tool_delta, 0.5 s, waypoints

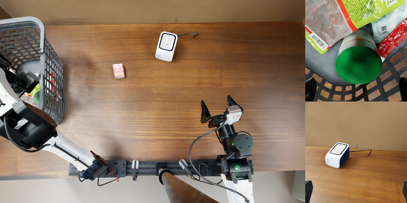R 243 701 222, -19 4 98, 98 3 19, 104. L -493 740 265, 2 100 -1, 58 0 82, 90. Camera 893, 0 95 30, 100 0 0

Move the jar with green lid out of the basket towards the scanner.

R500500500500500500500 L498503569500500500499
